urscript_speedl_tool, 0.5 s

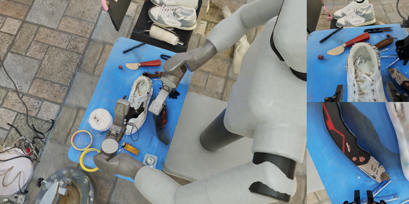R 68 1173 377, -1 100 0, -83 0 56, 10. L -86 1085 321, 31 45 83, 93 1 -36, 70. Camera 1221, 0 96 28, 100 0 0

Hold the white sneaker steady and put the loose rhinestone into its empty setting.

speedl(in_tool([0.009, -0.007, 0.009, 0.00, 0.00, 0.00]), a=5) # right
rq_move(221) # right
speedl(in_tool([0.002, 0.001, 0.011, 0.00, 0.00, 0.00]), a=5) # left
rq_move(0) # left
